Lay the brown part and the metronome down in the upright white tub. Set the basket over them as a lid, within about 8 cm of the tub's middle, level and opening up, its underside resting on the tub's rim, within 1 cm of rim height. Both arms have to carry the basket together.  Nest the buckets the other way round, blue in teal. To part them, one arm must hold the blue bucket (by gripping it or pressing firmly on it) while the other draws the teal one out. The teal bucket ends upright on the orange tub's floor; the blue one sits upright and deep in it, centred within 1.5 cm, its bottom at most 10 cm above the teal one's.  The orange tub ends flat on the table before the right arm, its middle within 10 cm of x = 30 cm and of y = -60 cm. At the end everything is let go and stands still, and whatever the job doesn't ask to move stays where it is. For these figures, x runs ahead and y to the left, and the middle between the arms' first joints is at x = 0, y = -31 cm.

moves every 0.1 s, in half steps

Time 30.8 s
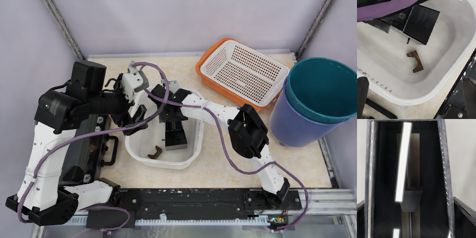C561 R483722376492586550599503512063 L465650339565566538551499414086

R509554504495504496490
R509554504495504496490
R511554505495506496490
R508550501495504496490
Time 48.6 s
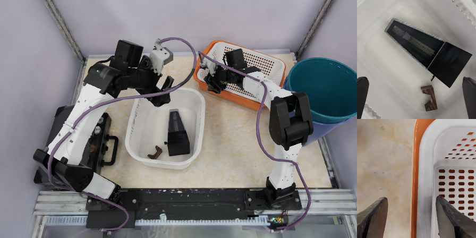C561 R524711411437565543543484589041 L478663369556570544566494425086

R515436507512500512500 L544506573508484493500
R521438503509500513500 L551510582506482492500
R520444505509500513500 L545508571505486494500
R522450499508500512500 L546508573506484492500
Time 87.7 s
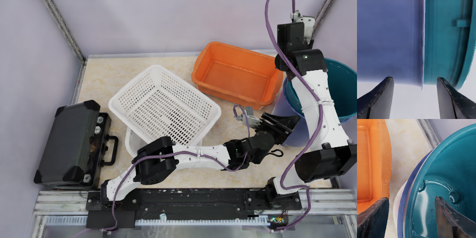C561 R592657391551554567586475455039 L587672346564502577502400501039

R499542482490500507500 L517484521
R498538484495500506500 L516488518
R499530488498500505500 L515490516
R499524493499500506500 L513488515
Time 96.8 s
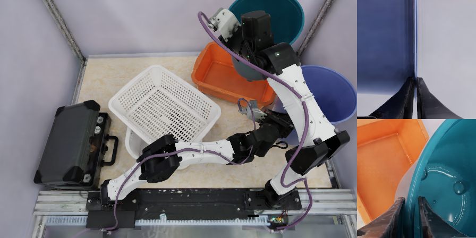C561 R537643402471547583567448553010 L591671350565501576501400501002

R501482503506500501490
R503488499
R503496499
hold
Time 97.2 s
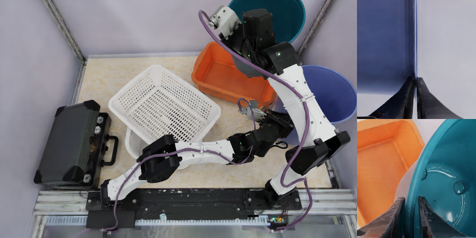C561 R537641403470544585567447551010 L591671350565501576501400501002

R502502496
R502502496
R502502496
R502502496
R502502496
R502502496
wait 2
R502502496 L500500500500500500535
L500500500500500500535
L498498499501500498530
L498488499
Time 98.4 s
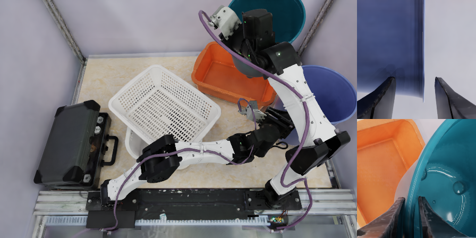C561 R537641403471545585567447551010 L591673350564504576504400501035

L498486499501500494500
L498486499502500495500
L498486499502500495500
L500488500502500495500
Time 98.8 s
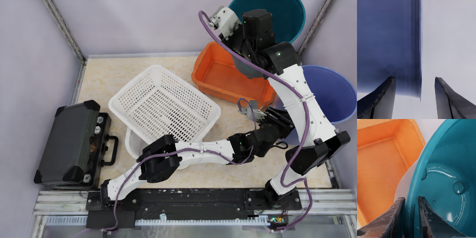C561 R537641402471545584567447552010 L591672350565503576503400501035

L500492500
L487492490
L476494480
R503510508497502503490 L458488468499498506500
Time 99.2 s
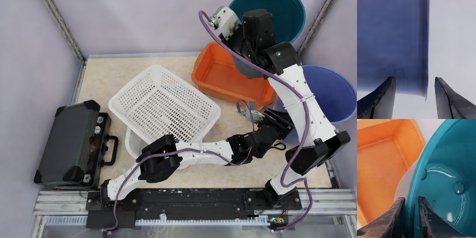C561 R537641402471545584567447552010 L590674350565502576503400501035

R506524516493504506490 L442460458501498507500
R509544528490508508490 L426422460505498509500
R511564540483510512490 L415410470507496514500
R502570540483506512490 L422426489507494519500
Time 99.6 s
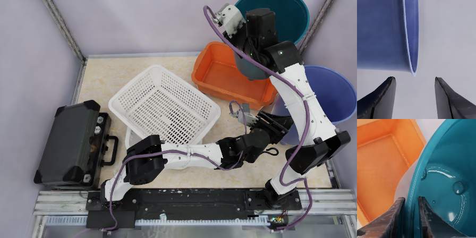C561 R540642404473545585571450549010 L582668343566504575507400499035

R495582544482504511490 L421452506505492522500
R489586543481502513490 L420480517503492528500
R489586543482502516490 L414498520501494531500
R490572537485500513490 L429500521501494527500
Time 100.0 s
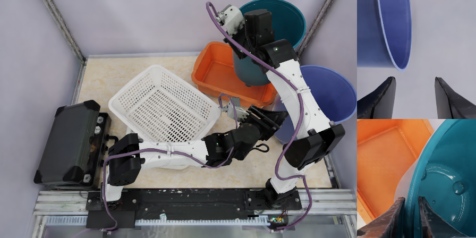C561 R542650408475550583576457549010 L572659342565506576514401497035

R490574537485502513490 L423490529501494522513
R491574535485502513490 L420488532502494521513
R492580538484502515490 L409496531500496524509
R491574533485500513490 L426498528500496520500
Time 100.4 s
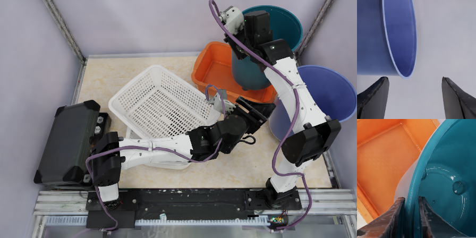C561 R543656412476553581580463548010 L561655346562510578520402496048

R491574529486500511490 L424496527499496517512
R489570524486500511490 L422504526498496519512
R488570521487500514490 L410514529498496523509
R489564519488500512490 L427512526498496519500
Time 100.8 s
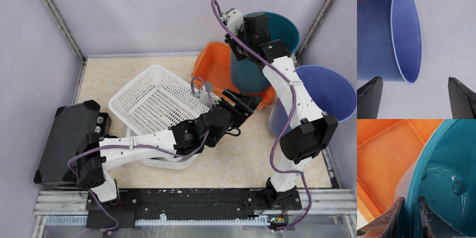C561 R544662415476556579582468547010 L549652350561512579525403496060

R490562517489498510490 L422506526499496517512
R489560515490498507490 L423510524497496516512
R486558511490498507490 L412520526496496518509
R487554509491498505490 L426518523497496516500
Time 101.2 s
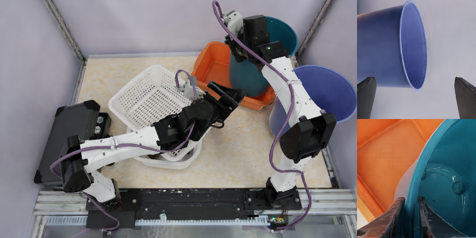C561 R544666416475557578584472547010 L536649354558514580529404496071

R488554508491496505490 L425514521498496514512
R488554508493496506490 L423516520497496516512
R490558508492496503490 L415524523496494518509
R490552507494496504490 L427522520495494515500
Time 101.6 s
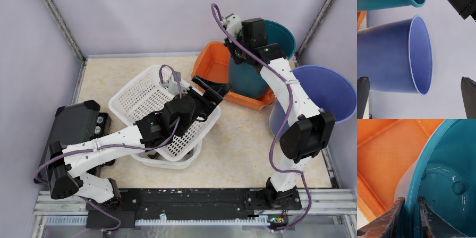C561 R544669416475558578584473547010 L524648357555515582532405496083

R490544507494496504490 L436520515496494514500
R490540507496496505490 L449524512496496514500
R491538505496496505490 L452532514495496515500
R491540505496496505490 L455528513495496515500
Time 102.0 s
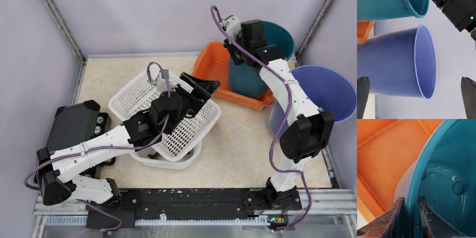C561 R543671417475558578584473547010 L517647359553516583534406497083

R493538501494496504490 L463524510494496513500
R493534501496496505490 L468524508495498511500
R493530501496496505490 L473526507495498511500
R493532501496496505490 L474528508495498511500
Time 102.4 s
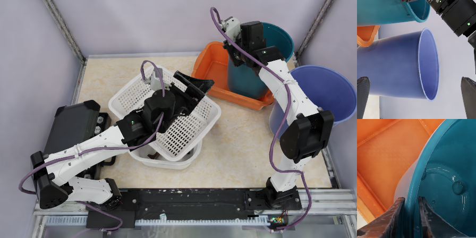C561 R543673417475558577584473547010 L512647360552517584535406497083

R493530501496496505490 L474524508495496511500
R493530501496496505490 L474522508496496509500
R494528499496496505490 L477522507496496509500
R492528499496496505490 L484524506496498509500
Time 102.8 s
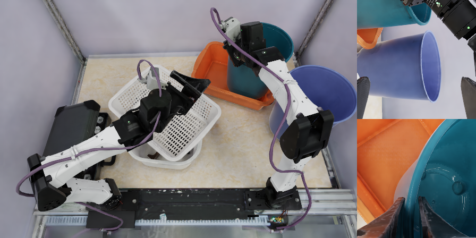C561 R543673417475558578584473547010 L510647360551517584536407497083

R492528499496496505490 L489524506494498508500
R492526499496496505490 L493526506494498508500
R495520498497496503490 L493524506494498508500
R496510500 L493522506495498506500
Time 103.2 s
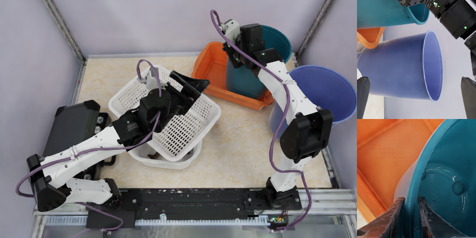C561 R543675417473558577584475548010 L509647360551518584537407498083

R496508498 L493520506495498506500
R497506497 L496516505
R500506496 L499510502
R500506496 L500506500
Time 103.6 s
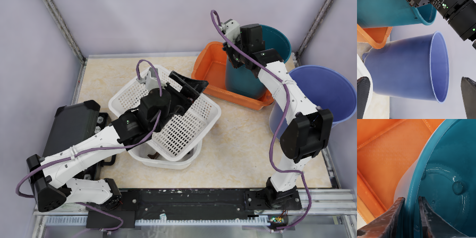C561 R543676417473558577584475548010 L508649361550521584539408499083

R500506496
R502506496
R502506496
R500506496
R500506496
R500506496
R500506496496500498528
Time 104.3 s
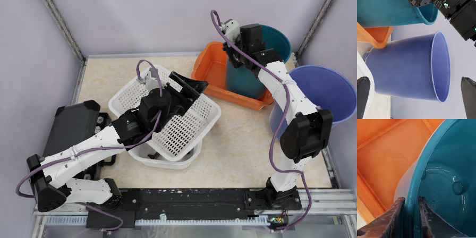C561 R543676417473558577584475548011 L508650361550521584540408500083

R500506496496500498528
R500506496496500498526
R502506496
R502506496
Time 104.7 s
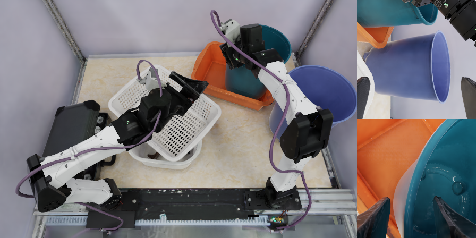C561 R543676417473558577584474549037 L508650361550521584540408500083

R502506496
R500506496
R495488496
R492470494
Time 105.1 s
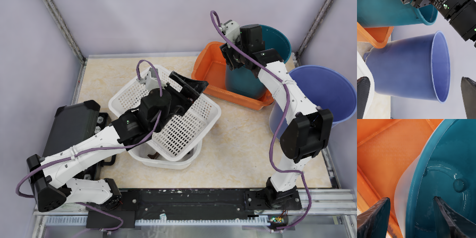C561 R543676416473560576583475549037 L508650361550521584540408500083

R487442494
R482422496
R488428483504496506500
R495448467501492512500
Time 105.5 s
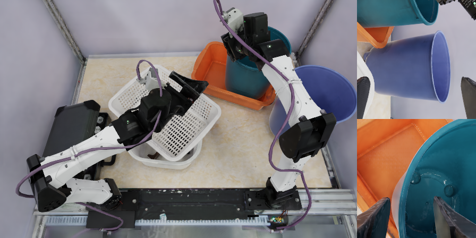C561 R542663416472555579584474548037 L508650361550521584540408500083

R518472446498490514500
R536462431500490515500
R543448429503490517500
R551448431508490517500
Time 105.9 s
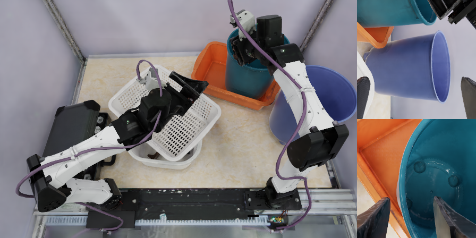C561 R548658407467554577584479551037 L508650361550521584540408500083

R548466432505488513500
R551490431501488512500
R532494453500488509500
R531498450501488507500
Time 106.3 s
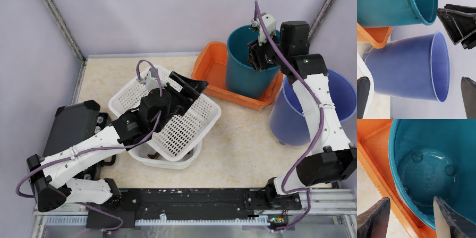C561 R557654398463550578584482551037 L508650361550521584540408500083

R533500447501488507500
R545508435499490506500
R536500448502492505500
R532498444502492505500
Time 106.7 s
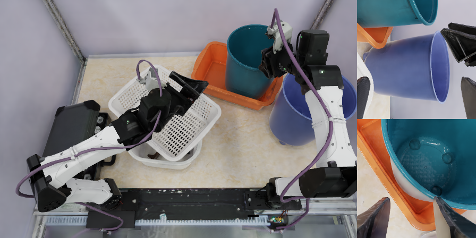C561 R566654390462549579584483551037 L509650361550521584540408499083

R529504441502490505500
R539516432499490506500
R533514447498492504500
R526510444500492504500
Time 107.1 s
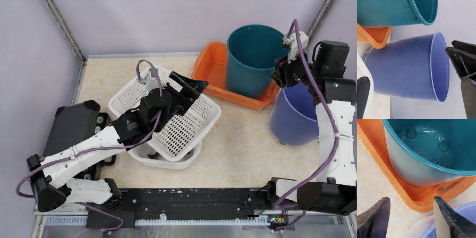C561 R573654381462547580585483550037 L509650361550521584540408499083

R521514439500492504500
R529524432498494505500
R524518443498494504500
R511516450500492504500
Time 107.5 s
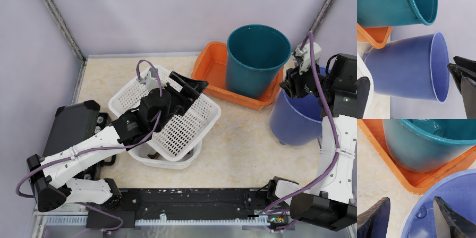C561 R580654372464545581586481548037 L509650361550521584540408499083

R503522460499490506500
R507530461497494507500
R507524466498496505500
R500518471498494505500
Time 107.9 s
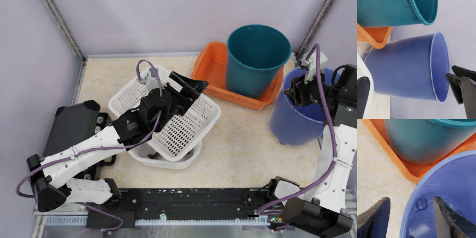C561 R582656367464545582586482548037 L509650361550521584540408499083

R497516477498492505500
R497518481498494505500
R497520483495494506500
R497520483495494506500
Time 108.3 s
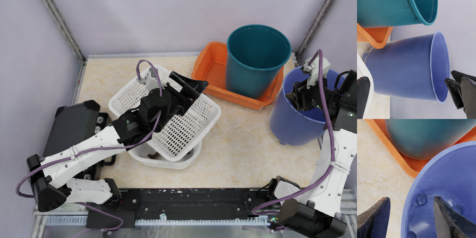C561 R583657363465544582586481547037 L509650361550521584540408499083

R497516481497494507500
R495514487497494507500
R491514491497494507500
R488512497497492507500
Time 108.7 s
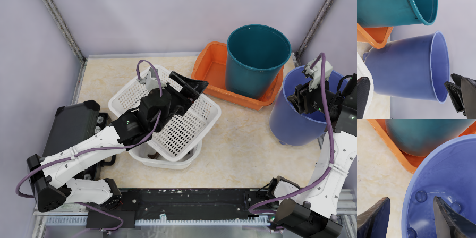C561 R584658361465544583586481547037 L509650361550521584540408499083

R489512500497494507500
R489512500497494507500
R491512500497494507500
R492510499497496507500
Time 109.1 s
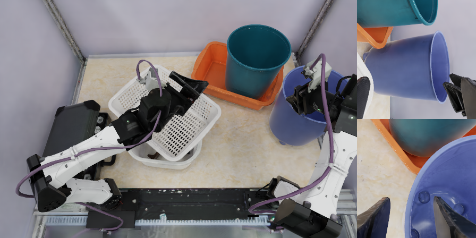C561 R584659361463544582586482548037 L509650361550521584540408499083

R496506500498496505500
R497504501
hold
hold
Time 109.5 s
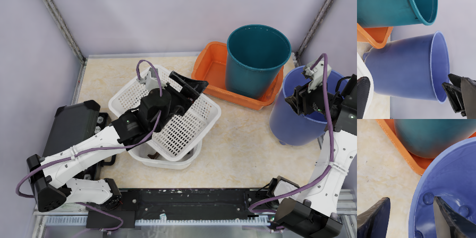C561 R583659361461544581585484550037 L509650361550521584540408499083

hold
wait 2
R504512500
R507524499501496498500
R512542497501492498500
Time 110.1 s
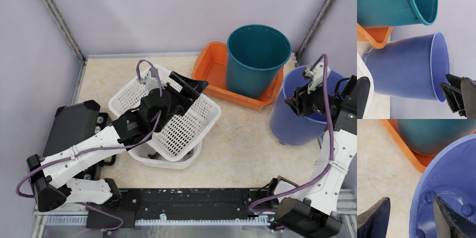C561 R584662361460545580585486550037 L509650361550521584540408499083

R513546495503488497500
R509536495505486498500
R503532499505488498500
R499526502505490498500
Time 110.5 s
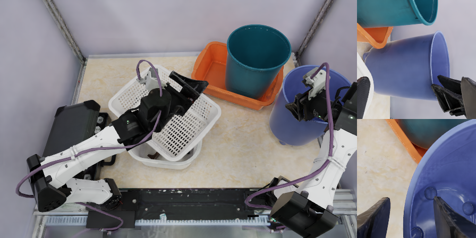C561 R586668360457545578583486554037 L509650361550521584540408499083

R498526504504492500500
R502518505505496498500
R505512509508496497500
R505510509509498495500
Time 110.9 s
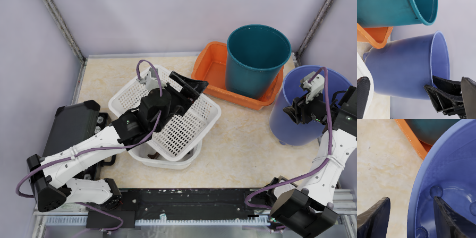C561 R585673360455545577582488555037 L509650361550521584540408499083

R505510509509498495500
R505510509509498495500
R504502506509498495500
R504494506509498495500
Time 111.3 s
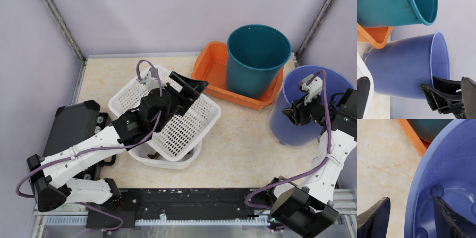C561 R586676360455545577582488556037 L509650361550521584540408499083

R502490505509500495500
R500488504508500497500
R500490504508500497500
R501490503506500496500
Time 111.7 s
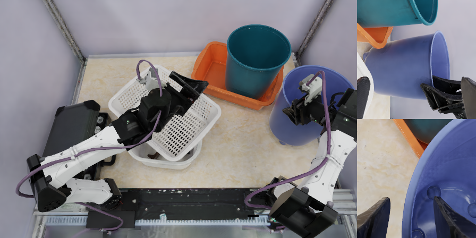C561 R586676361455545577582486556037 L509650361550521584540408499083

R499492502
R499494502
hold
hold
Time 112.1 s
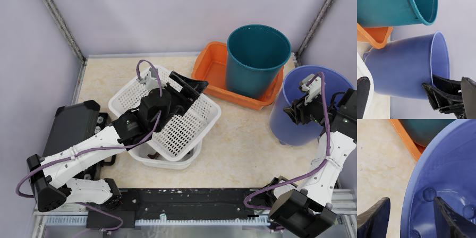C561 R586674361456544579582483555037 L509650361550521584540408500083

hold
hold
hold
R500502500499500502462
R500502500499500502462
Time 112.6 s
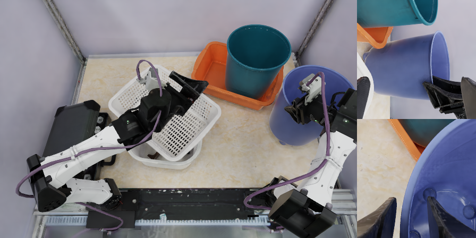C561 R586674361456543579582483555016 L509650361550521584540408500083

R500502500499500502474
R500502500500500500493
R500502500500500500493
R500502500500500500493
R500494500502500496493
R500484500506500492493
R502472501508500486493
R504462502513500482493
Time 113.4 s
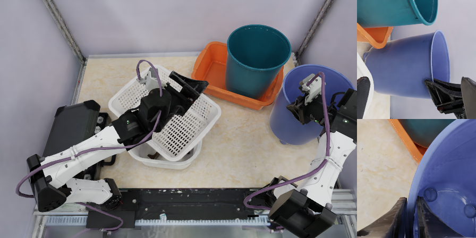C561 R586674361456543579582483555007 L509650361550521584540408500083

R501436498516502479493
R501410498518502475493
R494374493524504471493
R490354489528504471493
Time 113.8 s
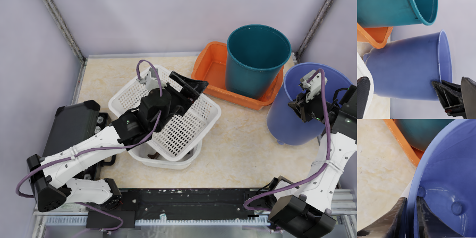C561 R585666360458543580582479554007 L509650361550521584540408500083

R485344484531506470493
R484340477533508471493
R479342473532508473493
R479344469532508473493
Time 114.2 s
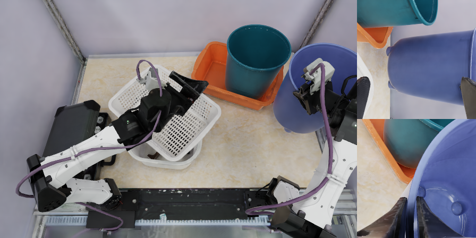C561 R581646357462537585580467550007 L509650361550521584540408500083

R479346464533508475493
R480346462535510476493
R483350464536510479493
R486354467535508481493
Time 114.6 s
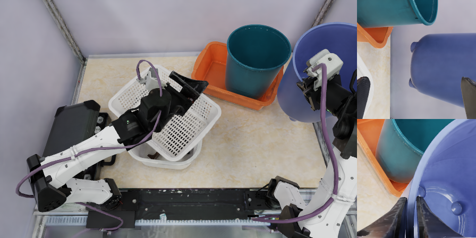C561 R574627350463528589577457546007 L509650361550521584540408500083

R491362472534508483493
R493366473536508483493
R492382490533504484493
R492392503532500488493
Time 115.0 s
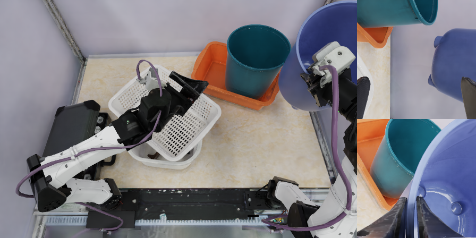C561 R569612346460520590575451544007 L509650361550521584540408500083

R486398527532494492493
R481400546533490495493
R470404561532486497493
R464398569537484497493
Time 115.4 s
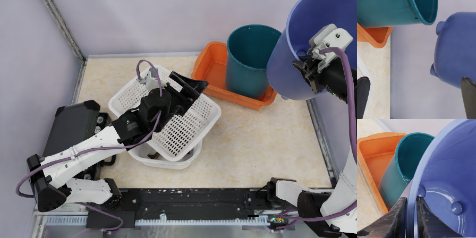C561 R563607352450520584571454553007 L509650361550521584540408500083

R473396560541488497493
R479396556544492496493
R481392537548494495493
R478388530550494496493
